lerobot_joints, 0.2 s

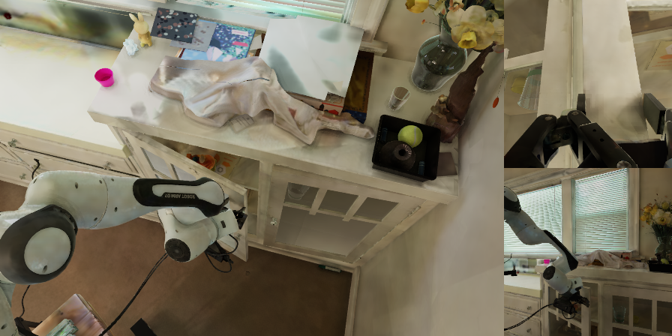R joints 54 53 -37 -110 161 156 -130, 640 149 -201, 69 15 -71, -22 98 0, 59. Camera 385 -172 887, 32 31 -89, 69 -72 0
{"j1.pos": 53.6, "j2.pos": 53.1, "j3.pos": -36.7, "j4.pos": -110.4, "j5.pos": 161.0, "j6.pos": 156.3, "j7.pos": -129.8, "grip.pos": 67}

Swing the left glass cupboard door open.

{"j1.pos": 53.6, "j2.pos": 53.1, "j3.pos": -36.8, "j4.pos": -110.5, "j5.pos": 160.6, "j6.pos": 156.2, "j7.pos": -129.5, "grip.pos": 100}
